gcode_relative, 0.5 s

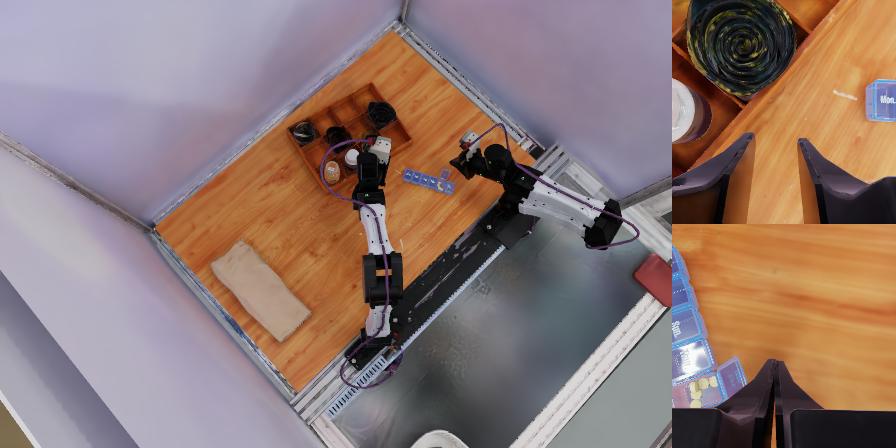R 229 -267 83, 85 12 -51, 14 -99 1, 0. L 378 -65 113, 38 -72 -57, -86 -51 7, 22. Camera 90 399 1467, 17 -17 -97, -68 -73 1

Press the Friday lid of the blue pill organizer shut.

T1 G91 G1 X0.3 Y1.2 Z-19.5 A-0.5 B2.2 C0.0 S0.0
T2 G91 G1 X-34.4 Y-43.0 Z-19.6 A-5.0 B-4.0 C-11.4 S7.0
